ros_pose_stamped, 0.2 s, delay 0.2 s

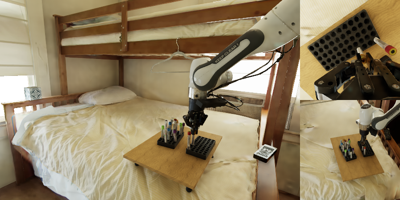R 561 -75 302, -1 1 -100, 35 94 1, 16. Camera 194 599 617, 69 -69 -22, -70 -71 3
pose: {position: {x: 0.5614, y: -0.0749, z: 0.3017}, orientation: {x: -0.179, y: -0.984, z: -0.005, w: 0.006}}
gripper: {position: 0.0158}

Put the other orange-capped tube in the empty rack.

pose: {position: {x: 0.5625, y: -0.0768, z: 0.2995}, orientation: {x: -0.180, y: -0.984, z: 0.000, w: 0.004}}
gripper: {position: 0.0000}
